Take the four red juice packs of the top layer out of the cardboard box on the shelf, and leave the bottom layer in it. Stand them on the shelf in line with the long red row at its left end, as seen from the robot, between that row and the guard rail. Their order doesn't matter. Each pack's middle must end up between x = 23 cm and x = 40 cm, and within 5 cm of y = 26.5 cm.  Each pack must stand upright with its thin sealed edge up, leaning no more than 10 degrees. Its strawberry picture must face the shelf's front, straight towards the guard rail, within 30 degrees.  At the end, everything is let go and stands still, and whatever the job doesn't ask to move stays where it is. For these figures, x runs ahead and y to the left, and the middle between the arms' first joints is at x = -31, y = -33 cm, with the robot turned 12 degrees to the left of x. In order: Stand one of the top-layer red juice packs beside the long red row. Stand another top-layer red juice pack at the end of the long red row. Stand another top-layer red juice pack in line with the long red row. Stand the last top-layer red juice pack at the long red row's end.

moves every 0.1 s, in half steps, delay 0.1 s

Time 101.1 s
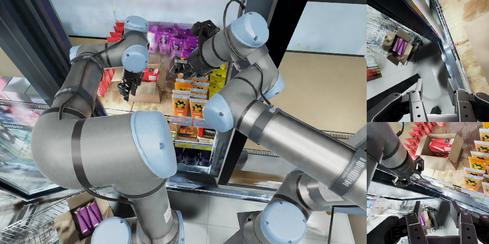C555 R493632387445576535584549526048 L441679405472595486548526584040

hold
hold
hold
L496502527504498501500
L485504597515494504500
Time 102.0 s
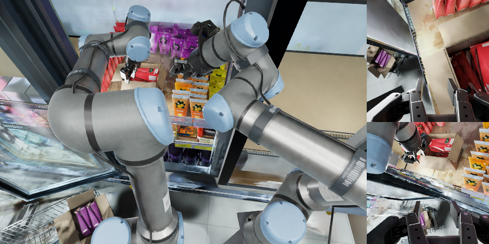C555 R493632387445576535584549526048 L436681438468595501541513590040

L480528652527490504500
L491516570512494502500
L498506516
hold
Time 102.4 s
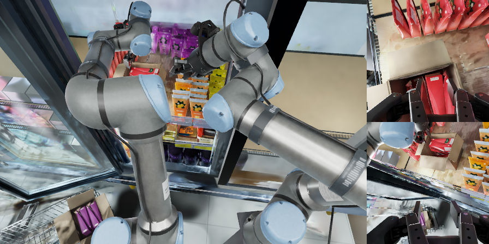C555 R493632387445576535584549526048 L432686463465593513535500594040

hold
hold
L498524500497498492500
L496566501493494481500
L494584501491492475500
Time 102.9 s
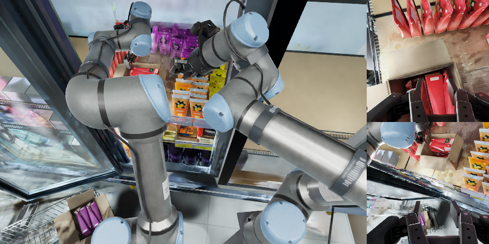C555 R493632387445576535584549526048 L432690463469594511534500594040

L496556501494494483500
L498518500497498494500
hold
hold
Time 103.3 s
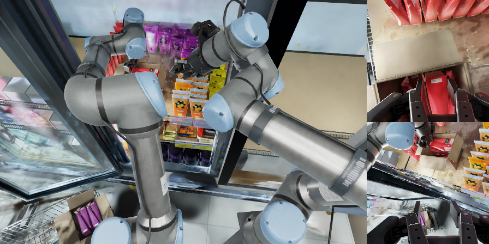C555 R493632387445576535584549526048 L432697463475597508532500595040

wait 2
L500498502
hold
L502502502
L502506500
L502508500
L500508500
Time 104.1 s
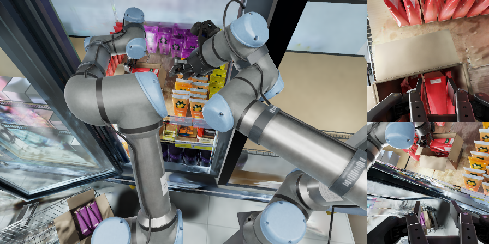C555 R493632387445576535584549526048 L432697463475597508532500595040

L500508500
L502508500
L502508498
L502508498
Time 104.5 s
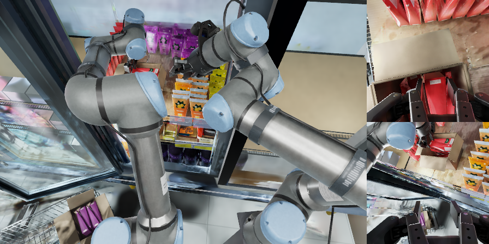C555 R493632387445576535584549526048 L432698464475597508532500595040

L502506498
L500500500
hold
hold
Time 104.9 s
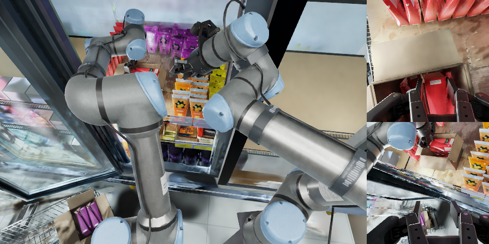C555 R493632387445576535584549526048 L432698463475597508532500595040

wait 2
L500494500
L500488500
L500490500
L500492500
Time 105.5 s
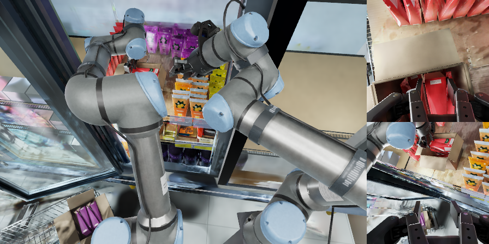C555 R493632387445576535584549526048 L432697463475597507532501595040

L500494500
L500494500
L500494502
L500494502
L500494500
hold
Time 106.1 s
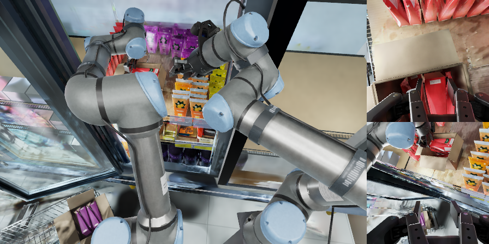C555 R493632387445576535584549526048 L432697464475597508532501595040

hold
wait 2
L500502498
L499504496
L501504496
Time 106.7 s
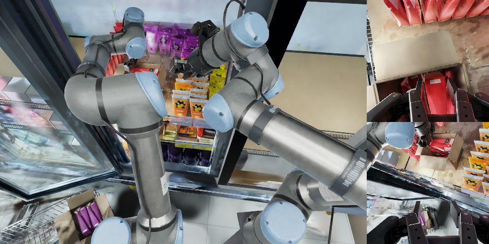C555 R493632387445576535584549526048 L432697463475597508532500595040

L499500496
L500500498
L500502500
L500504500
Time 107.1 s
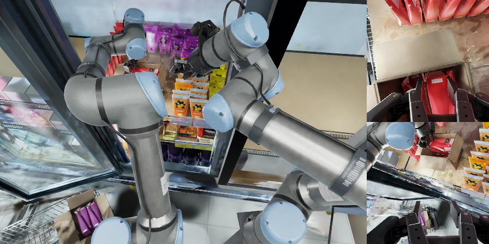C555 R493632387445576535584549526048 L432697463475597508532500595040

L500506500
L500508500
L500508500
L500510500
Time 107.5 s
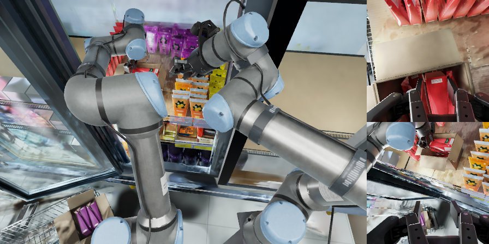C555 R493632387445576535584549526048 L432697463475597508532500595040

L500512500
L500510500
L500508500
L500506498
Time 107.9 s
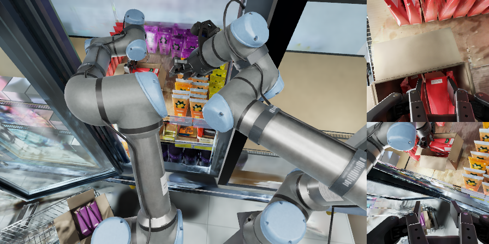C555 R493632387445576535584549526048 L432698463475596508532500595040

L500506500
L500504500
L500504500
L500500500
L500500500
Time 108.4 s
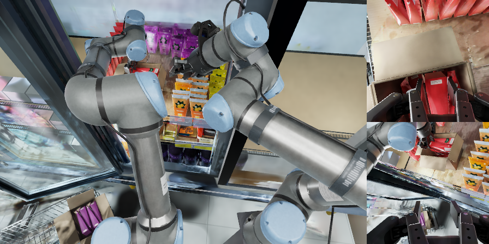C555 R493632387445576535584549526048 L432699463475597508532500595040

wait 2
L500502500
L500504500
L498506498500498500500
L498508498
L498508498
L498506498500498500500
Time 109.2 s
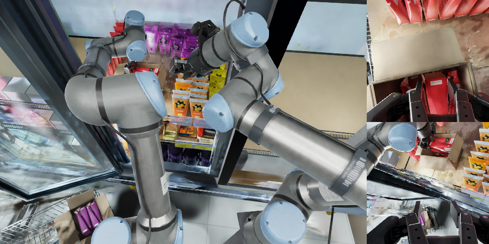C555 R493632387445576535584549526048 L432700463475597508531500595040

L498506498
L498506498500496500500
L498506498
L498506498
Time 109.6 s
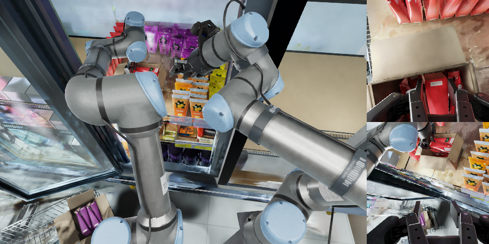C555 R493632387445576535584549526048 L432700463475597508529500596040

L498506498500498500500
L496506499
L496508499500496500500
L496508499
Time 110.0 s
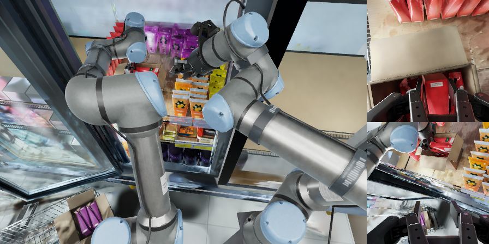C555 R493632387445576535584549526048 L432701463475597507528500596040

L498506498
L498504498500498500500
L498506498
L498506498
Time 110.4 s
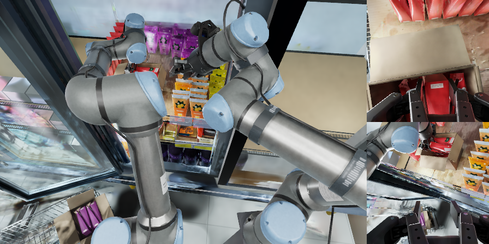C555 R493632387445576535584549526048 L431702462475597507527500596040

L498506498498498500500
L498504498
hold
hold
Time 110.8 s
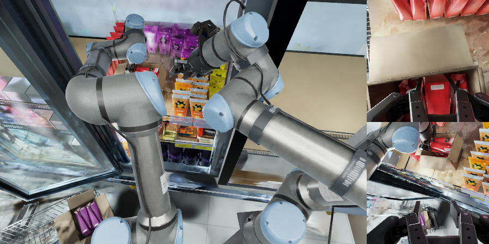C555 R493632387445576535584549526048 L431703462475597506526501597040

hold
hold
L498500500500500500460
L498498500500500500460
L500498500500500500460
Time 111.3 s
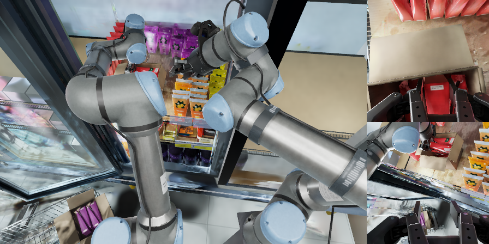C555 R493632387445576535584549526048 L431703462475597506526501597030

L500500500500500500470
L500500500502500500470
L500500500502500500470
L500486500
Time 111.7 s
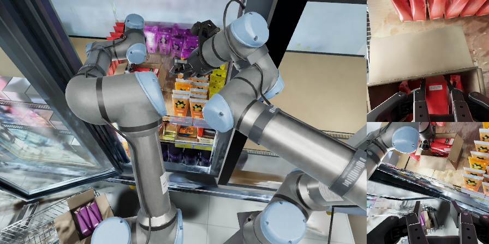C555 R493632387445576535584549526048 L431703462475597507526500597030

L500470500
L504436499497500496490
L508410499499500492490
L510394501499500490490
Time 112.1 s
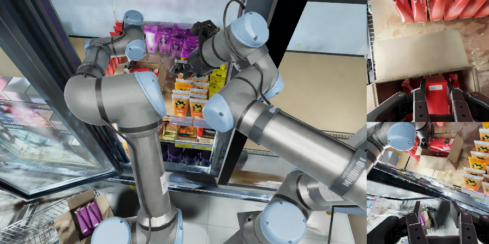C555 R493632387445576535584549526048 L431695462477597505526501597030

L508396499499500490490
L508396501499500490490
L508396499498500488490
L506430499501500492490
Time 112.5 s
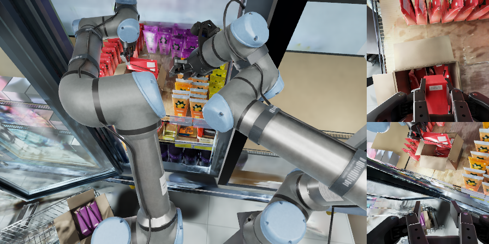C555 R493632387445576535584549526048 L433677462483599504526500597030

L502466500
L502496500
hold
hold
